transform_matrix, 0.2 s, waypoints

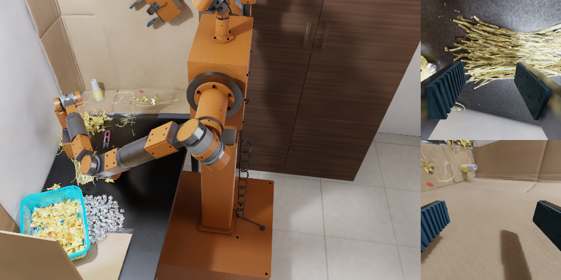R 376 -366 426, 78 -1 -63, 63 2 78, 88. L 567 87 43, 2 -7 -100, -36 93 -7, 51. Camera -106 989 1196, 10 -67 -74, -99 -14 0
right matrix: -0.001 0.627 0.779 0.376 1.000 0.018 -0.014 -0.366 -0.023 0.779 -0.627 0.426; gripper: 0.088
left matrix: -0.934 -0.358 0.021 0.567 -0.358 0.931 -0.071 0.087 0.006 -0.074 -0.997 0.043; gripper: 0.051

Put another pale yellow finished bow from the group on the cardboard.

right matrix: -0.001 0.627 0.779 0.376 1.000 0.018 -0.013 -0.366 -0.023 0.779 -0.627 0.426
left matrix: -0.990 -0.140 0.014 0.594 -0.140 0.990 0.005 0.176 -0.014 0.003 -1.000 0.041; gripper: 0.052
